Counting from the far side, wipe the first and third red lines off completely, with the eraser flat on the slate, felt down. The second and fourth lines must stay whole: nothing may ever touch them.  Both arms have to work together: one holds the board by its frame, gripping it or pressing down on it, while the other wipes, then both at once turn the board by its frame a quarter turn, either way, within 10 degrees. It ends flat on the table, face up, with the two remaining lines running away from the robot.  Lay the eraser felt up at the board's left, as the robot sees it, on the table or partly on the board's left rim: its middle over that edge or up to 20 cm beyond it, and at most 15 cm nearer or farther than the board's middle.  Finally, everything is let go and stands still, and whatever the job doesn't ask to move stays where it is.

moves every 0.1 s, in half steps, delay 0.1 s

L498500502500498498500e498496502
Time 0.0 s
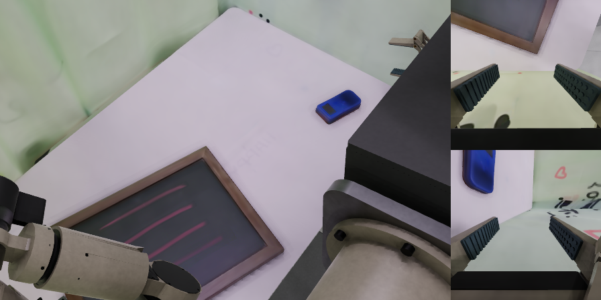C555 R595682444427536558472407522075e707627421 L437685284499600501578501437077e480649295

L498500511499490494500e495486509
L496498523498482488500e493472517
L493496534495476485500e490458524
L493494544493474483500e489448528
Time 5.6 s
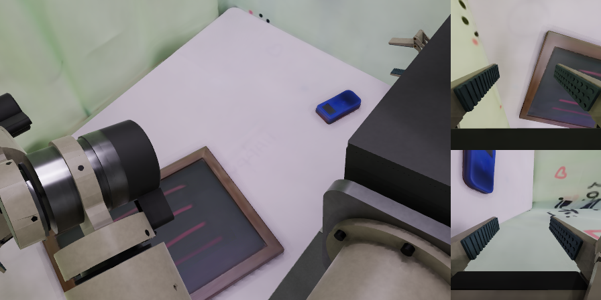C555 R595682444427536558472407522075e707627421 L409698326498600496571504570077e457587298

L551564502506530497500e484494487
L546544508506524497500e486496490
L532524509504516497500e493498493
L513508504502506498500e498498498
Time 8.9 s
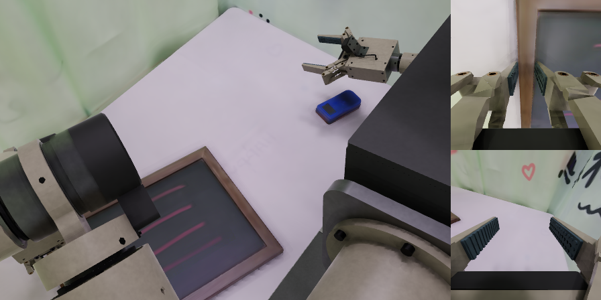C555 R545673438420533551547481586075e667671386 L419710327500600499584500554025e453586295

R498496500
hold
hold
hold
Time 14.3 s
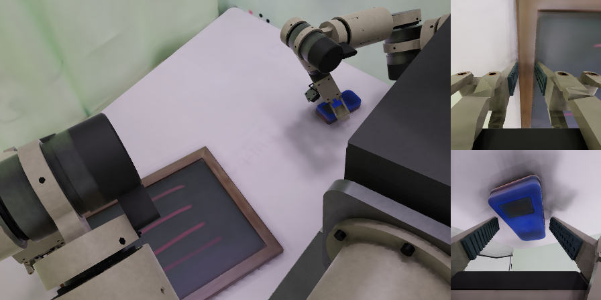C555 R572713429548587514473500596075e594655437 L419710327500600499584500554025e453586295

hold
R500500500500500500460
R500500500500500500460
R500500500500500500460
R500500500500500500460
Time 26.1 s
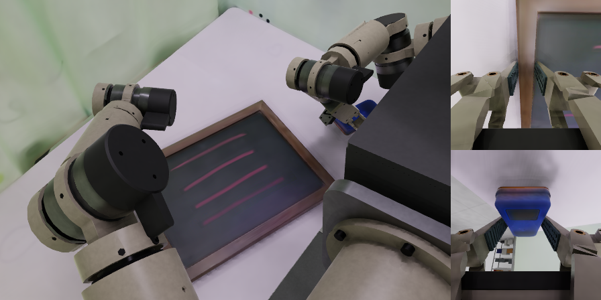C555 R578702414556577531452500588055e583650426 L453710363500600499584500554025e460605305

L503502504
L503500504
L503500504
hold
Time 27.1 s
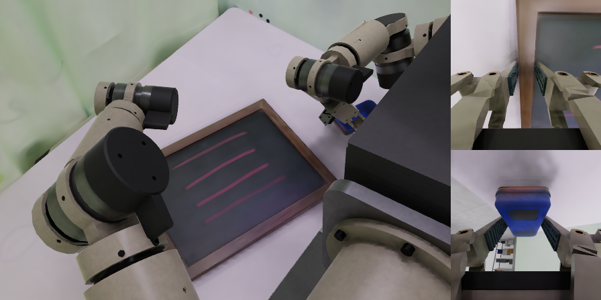C555 R577703413556577530454499589055e583651427 L454711364500600499584500554025e461607305

R477502482503534520490e506506501
R470504479502544524490e509510503
R464502478502554526490e511512502
R460500478502562526490e512512502
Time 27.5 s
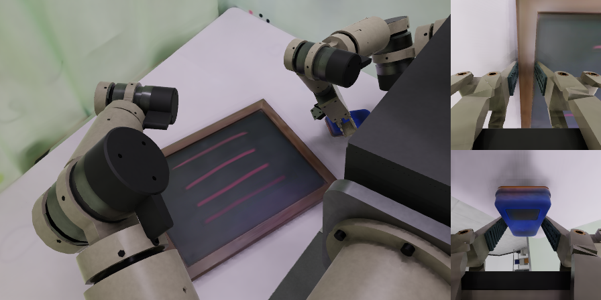C555 R572703410550585517481492598055e584652427 L454711364500600499584500554025e461607305

R456498479502568524490e512514500
R455496483502574522490e514516500
R455494487499578518490e514516500
R456494491496578515490e516516499
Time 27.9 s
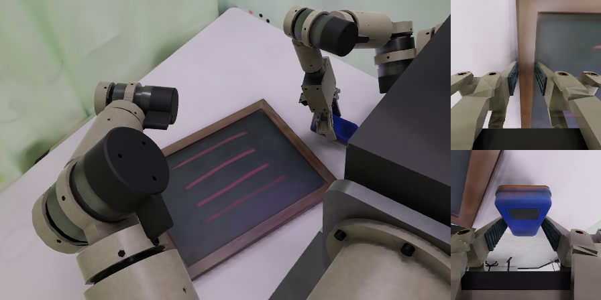C555 R562703406537593495536491593055e587655427 L454711364500600499584500554025e461607305

R457494497496580511490e516516499
R460494503495578507490e514516498
R465494508492572503490e513516496
R471494509492566501490e511514496
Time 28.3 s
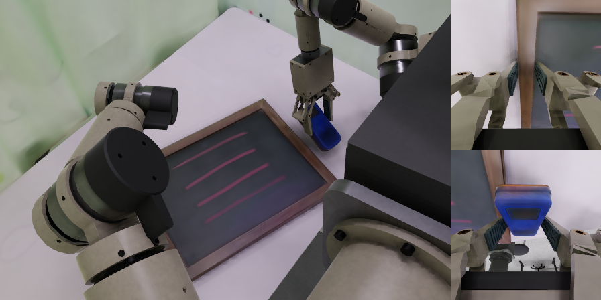C555 R553701406520595475582497557055e591659427 L454711364500600499584500554025e461607305

R475496510494558499490e510512496
R482498511493546497490e508508497
R487498508493534497490e506506499
R492498503496520499490e504504499
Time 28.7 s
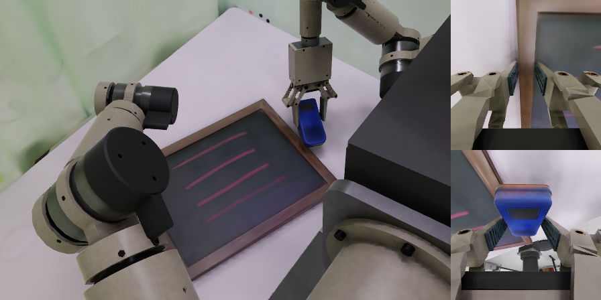C555 R548700408509593464598498521055e593661426 L454711364500600499584500554025e461607305

R496500501500508500490e502502498
hold
hold
hold
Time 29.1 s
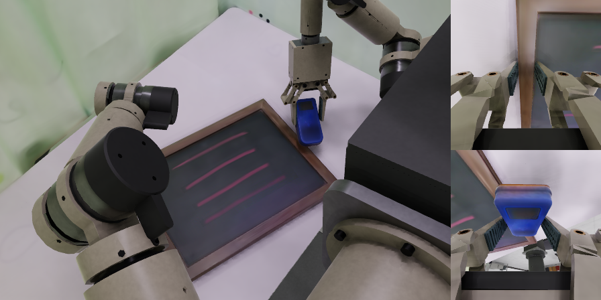C555 R547700409507593463599498515055e593662426 L454711364500600499584500554025e461607305

hold
R491502495498508500490e501502496
R462510482495528505490e505510483
R430516469490552510490e511520468
R407518467484570513490e517528455
R394516475478580514490e519530444
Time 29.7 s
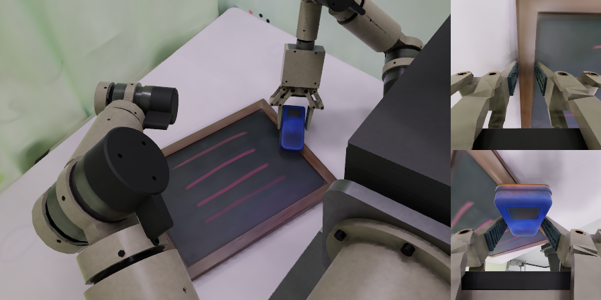C555 R536703404490590458599504485055e595665421 L454711364500600499584500554025e461607305

R395514489476586512490e520528440
R408512505473584509490e522524439
R428510516475572506490e519518446
R449508521481556505490e515512457
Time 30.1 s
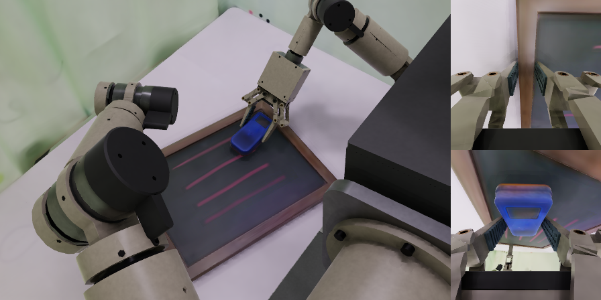C555 R514705404456580460570503429055e599670409 L454711364500600499584500554025e461607305

R472504515489532504490e510508474
R492502503496512501490e505502491
hold
hold
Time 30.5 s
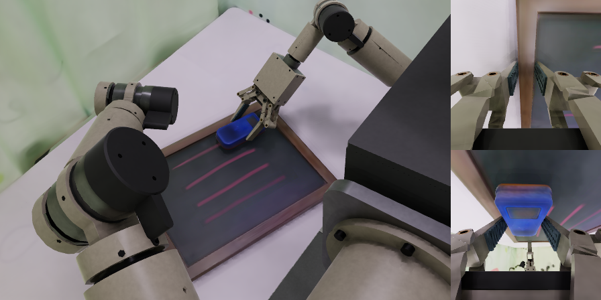C555 R509706406447577465554499416055e601672404 L454711364500600499584500554025e461607305

hold
hold
R495506497498498500507
R490514491498496502500
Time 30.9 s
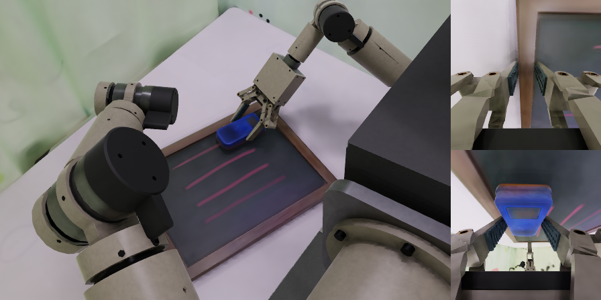C555 R509706406447577464554499416055e601672404 L454711364500600499584500554025e461607305

R490516491
R491516493e513504528
R484508490e508500535
R482506491
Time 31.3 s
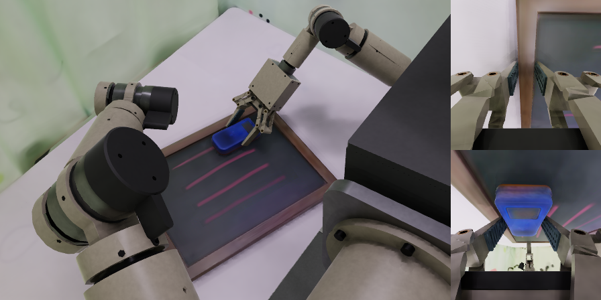C555 R506709404446576463555499417055e602672406 L454711364500600499584500554025e461607305

R477502486
R477502484
R486500490e498496523
R486500490e499496529
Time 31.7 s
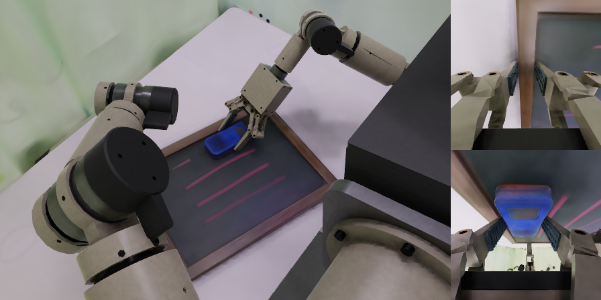C555 R502710401446576463555499417055e600671408 L454711364500600499584500554025e461607305

R482502489
R477500486
R477500484
R477500484e487488518
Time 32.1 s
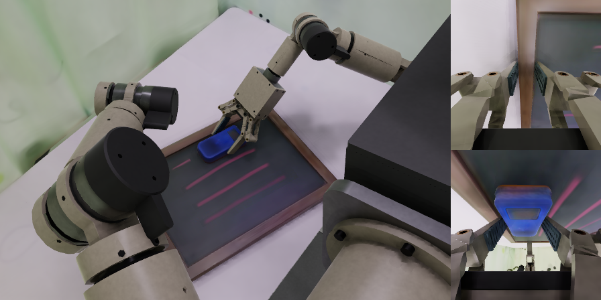C555 R497710399446576463555499417055e599669411 L454711364500600499584500554025e461607305

R477500484e488488524
R480502489
R480500487
R477500486
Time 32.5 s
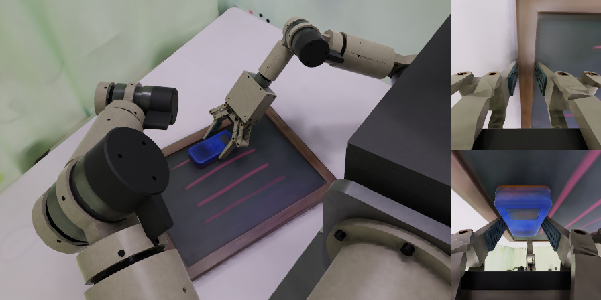C555 R493710396446576463555499417055e596667413 L454711364500600499584500554025e461607305

R475500486e482484513
R477500484e483484517
R478502488
R477500486
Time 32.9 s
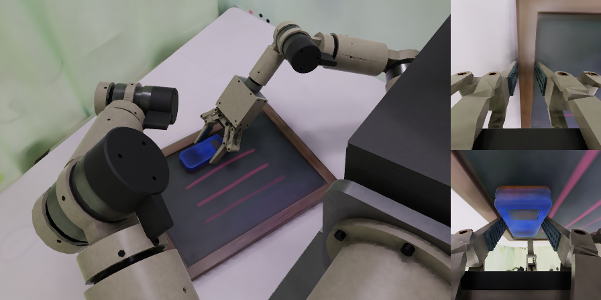C555 R487710392446576463555499417055e592664414 L454711364500600499584500554025e461607305

R479500485
R482500487
R482500487e484484515
R484500489e487482518
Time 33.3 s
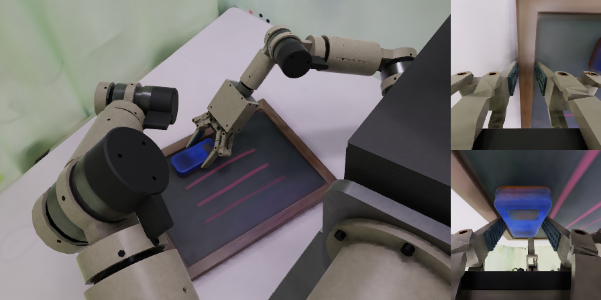C555 R483710389446576463555499417055e589662413 L454711364500600499584500554025e461607305

R487502496
R487500492
R488498492
R490500491
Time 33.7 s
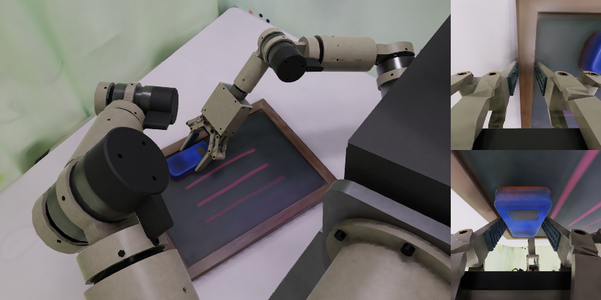C555 R480710388446576464555499417055e586659415 L454711364500600499584500554025e461607305

R493488495
R495476497e491486520
R495472497e492486524
R498474502
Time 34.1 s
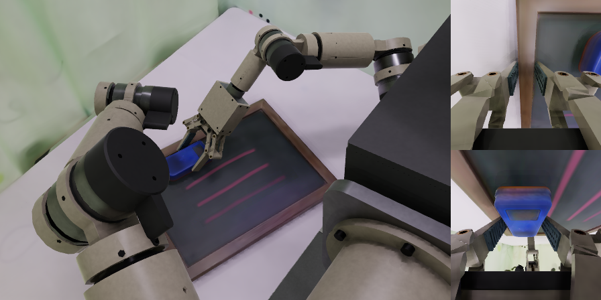C555 R478707386446576463555499417055e585657416 L454711364500600499584500554025e461607305

R498484500
hold
hold
hold
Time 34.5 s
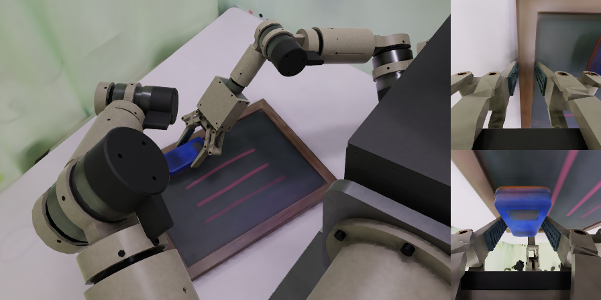C555 R478704387446576464555499417055e584656417 L454711364500600499584500554025e461607305

R507502493500498500500e504504497
R525502478498494500500e514518487
R544502462498488502500e528534475
R561502455498486502500e542546460
R575500463498490502500e554552450
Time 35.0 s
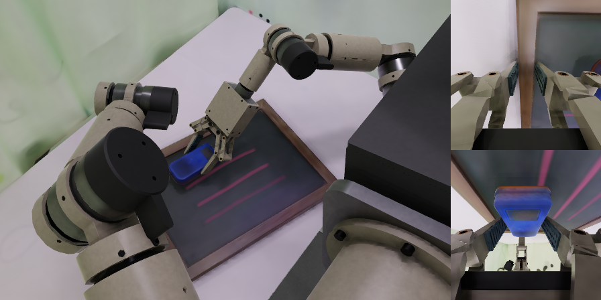C555 R485704381448576460560499420055e589661413 L454711364500600499584500554025e461607305

R585496477499494504500e568554444
R593498497499500504500e573550439
R594504515498506500500e574540435
R594508527499510496500e569530438
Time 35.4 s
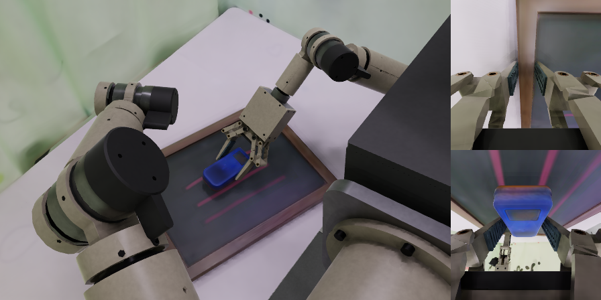C555 R504704379448574459562500422055e602671402 L454711364500600499584500554025e461607305

R587510532499512496500e560520447
R572512528499510496500e548514459
R545510517499506496500e528506475
R515504506e510502490
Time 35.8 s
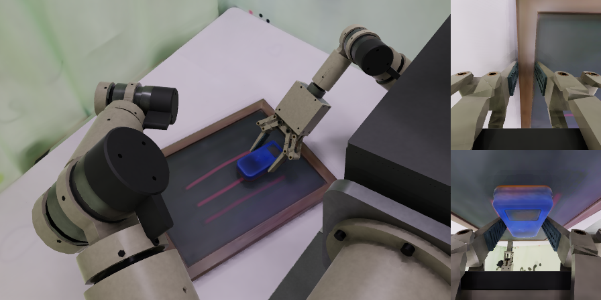C555 R521706385447576462556498417055e614676392 L454711364500600499584500554025e461607305

hold
hold
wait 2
R496508499500502500500
R491516495500506500500
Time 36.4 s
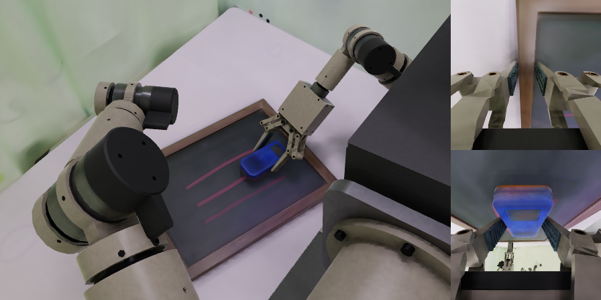C555 R521707385447576463556498417055e615676391 L454711364500600499584500554025e461607305

R491518493e514506524
R491516493e513508540
R487510494
R480502487
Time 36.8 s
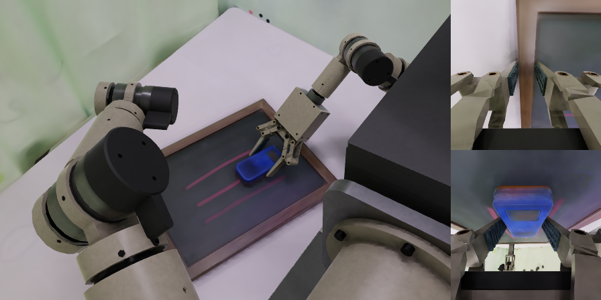C555 R519710384446576464554498416055e617677394 L454711364500600499584500554025e461607305

R477500484e488498524
R477500484e490498534
R487504494
R487502492
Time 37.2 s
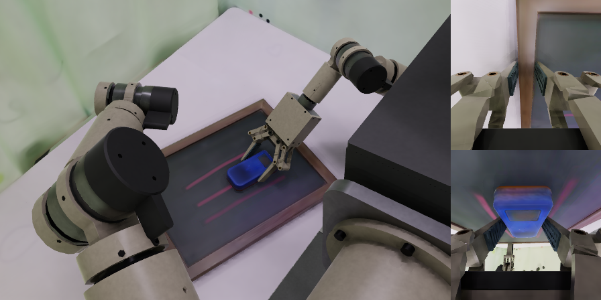C555 R514710381446576464554498416055e614676398 L454711364500600499584500554025e461607305

R480500487
R477498486e484494525
R477500486e483494533
R478502488
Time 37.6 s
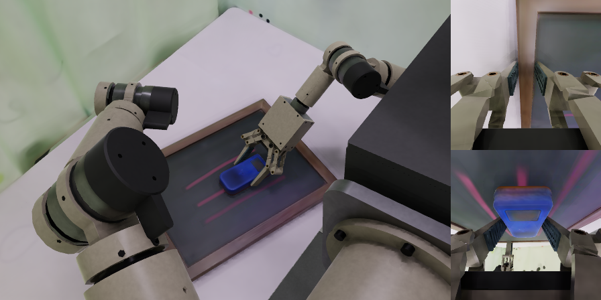C555 R510710378446576464554498416055e611675400 L454711364500600499584500554025e461607305

R477500486
R477500486
R477500486e482492523
R477500486e481490530
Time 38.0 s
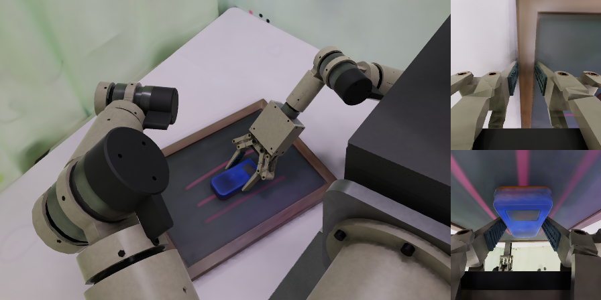C555 R505710375446576464554498416055e608674401 L454711364500600499584500554025e461607305

R478502490
R477500486
R477500486
R477500486e479488518
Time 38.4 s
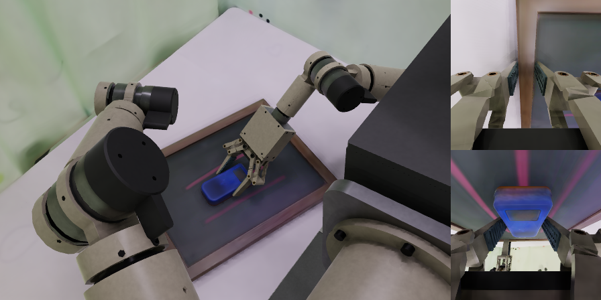C555 R500710372446576464554498416055e603672404 L454711364500600499584500554025e461607305

R477500486e478486524
R489502496
R489500494
R484500490
